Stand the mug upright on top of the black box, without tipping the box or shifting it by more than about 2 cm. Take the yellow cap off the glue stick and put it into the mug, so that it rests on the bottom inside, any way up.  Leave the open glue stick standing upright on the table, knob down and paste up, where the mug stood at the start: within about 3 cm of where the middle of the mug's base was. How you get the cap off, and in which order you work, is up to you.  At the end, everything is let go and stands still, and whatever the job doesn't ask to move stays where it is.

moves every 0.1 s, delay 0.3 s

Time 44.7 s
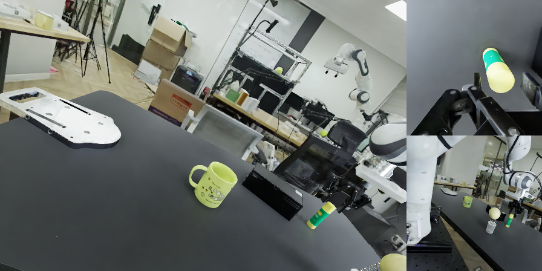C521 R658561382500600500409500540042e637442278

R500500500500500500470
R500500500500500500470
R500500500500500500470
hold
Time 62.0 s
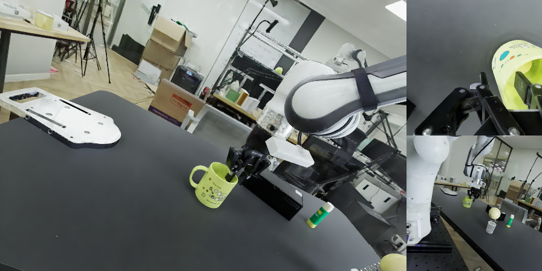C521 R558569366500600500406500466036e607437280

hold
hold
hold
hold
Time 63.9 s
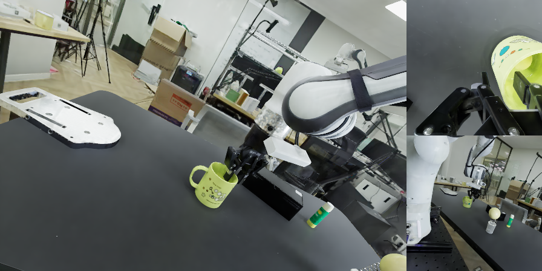C521 R558569367500600500406500466024e607438281

R500499500500501500493
R500499499500501500493
R500499499500501500493
hold
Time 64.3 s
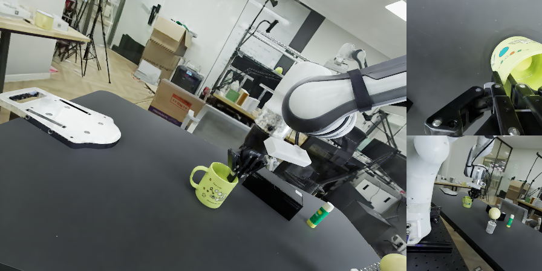C521 R558569367500600500406500466007e607438280

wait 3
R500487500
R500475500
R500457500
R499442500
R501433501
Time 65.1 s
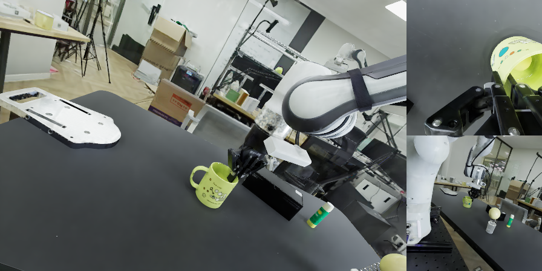C521 R558568366500600500406500467007e607436279

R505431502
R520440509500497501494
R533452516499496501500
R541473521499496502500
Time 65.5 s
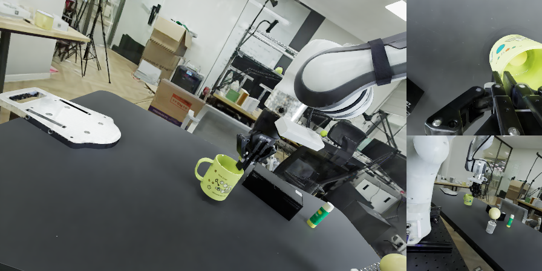C521 R559549368502600501405502469000e607430273

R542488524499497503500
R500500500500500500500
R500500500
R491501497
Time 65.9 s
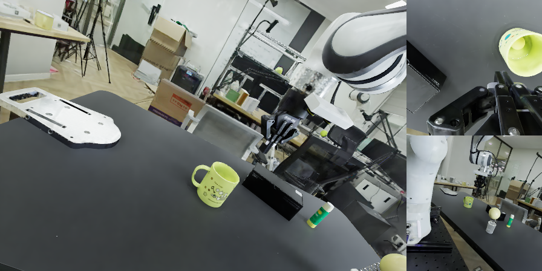C521 R570539372503600501405503469000e609426269

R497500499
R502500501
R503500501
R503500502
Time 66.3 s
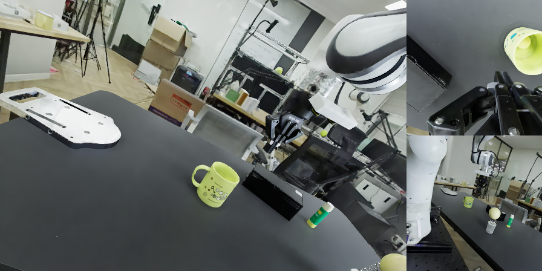C521 R569539372503600501405503469000e610426269

R497509499500500501514
R491519496500500501510
R483531493500499502523
R475541492500499502514
R477535496501499502513
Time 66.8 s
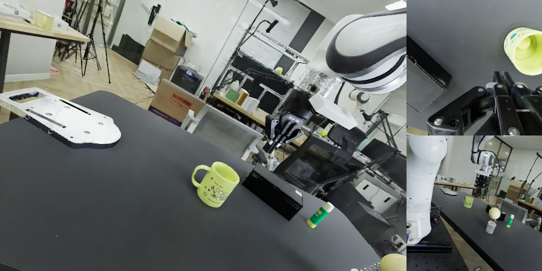C521 R569539371503600500405503469011e609426270

R479537499502499502514
R483538501503499502510
R488540503503499502510
R491542504503499501500
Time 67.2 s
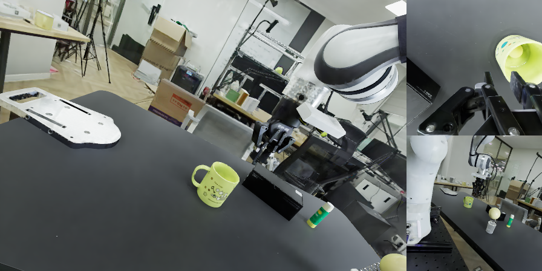C521 R563548367501600497405501469025e608429272

R493532505503499501500
R495529506503499501500
R495525507503499501500
R496524508504500501500
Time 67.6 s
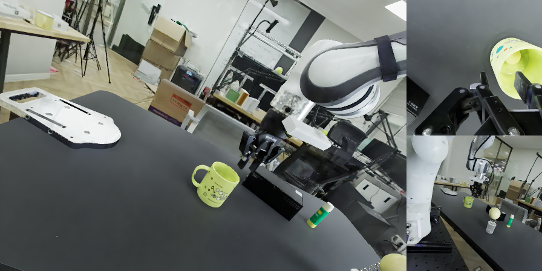C521 R561558366501600497405500469035e608432276

R496521508504500501500
R495519508503499501500
R495518507503499500500
R495517507503499500500
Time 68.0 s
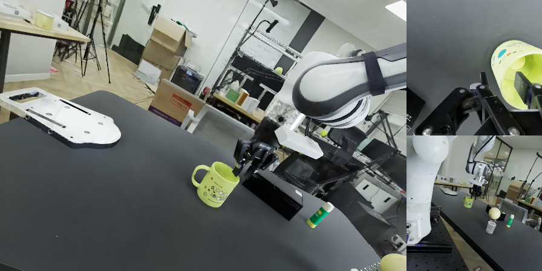C521 R561563366500600497405500470035e608435278

R495517508504499501500
R494517509504499501500
R495516509503499501500
R495513508503499501500
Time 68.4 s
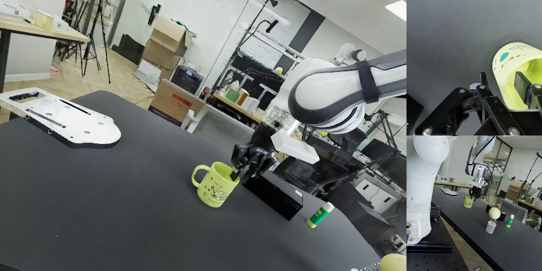C521 R561566366501600497405500470035e607436279

R495510509503499501500
R495508510504499501500
R495507510504499501500
R495507509503499501500
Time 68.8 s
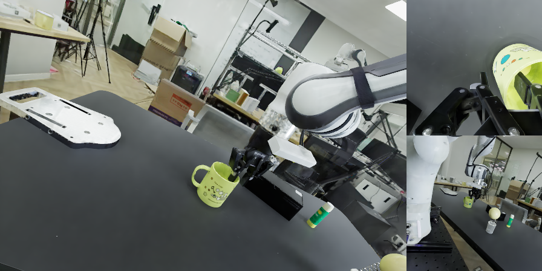C521 R561569366501600497405500470035e607437280

R496507507
R497506505
R498503504
R499501502
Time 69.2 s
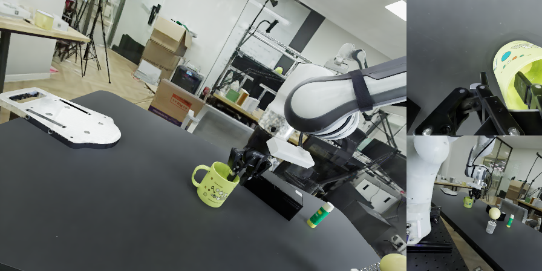C521 R560570367500600499405500469035e607438281

hold
hold
hold
hold
